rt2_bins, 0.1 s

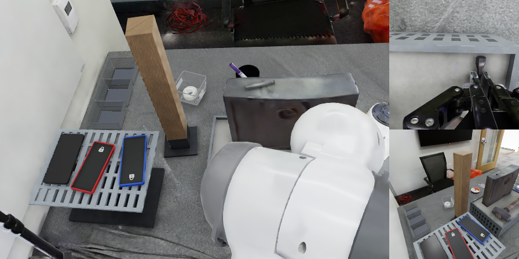R 436 -213 118, -1 0 -100, -100 1 1, 9. Camera -10 4 1066, 55 21 -81, 13 -98 -16

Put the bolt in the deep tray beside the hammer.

0 128 128 128 128 128 128 255
